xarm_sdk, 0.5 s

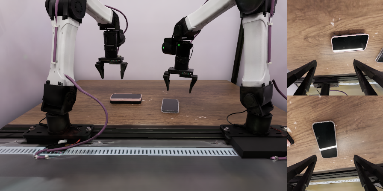R 250 -108 87, 2 4 -100, -27 -96 -4, 88. L 325 195 128, 0 1 -100, -11 -99 -1, 87. Camera -477 36 303, 95 1 -32, 1 -100 0
right.set_servo_cartesian([249.5, -108.4, 87.4, -177.6, -0.4, -15.5])
right.set_gripper_position(846)
left.set_servo_cartesian([325.2, 194.6, 127.8, -179.6, 0.0, -6.0])
left.set_gripper_position(839)

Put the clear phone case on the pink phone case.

right.set_servo_cartesian([232.9, -173.6, 96.9, -179.9, 0.3, -26.0])
right.set_gripper_position(850)
left.set_servo_cartesian([308.8, 122.3, 127.2, -179.0, 0.7, -6.1])
left.set_gripper_position(850)
